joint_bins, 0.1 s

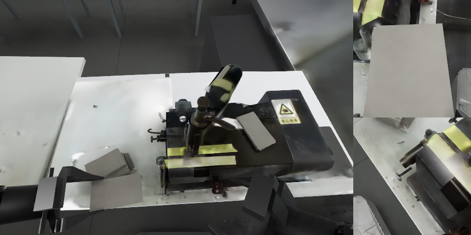R joints 23 -40 13 136 -8 -49 35, 327 -101 256, 35 63 -70, 85 -52 -5, 88. L joints -22 46 -8 -119 6 14 56, 347 157 197, 15 -80 -59, -99 -16 -3, 62. Camera 320 -10 587, 48 -1 -88, -1 -100 1

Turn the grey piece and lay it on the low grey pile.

115 125 140 124 130 130 137 248 132 128 122 125 125 130 131 164
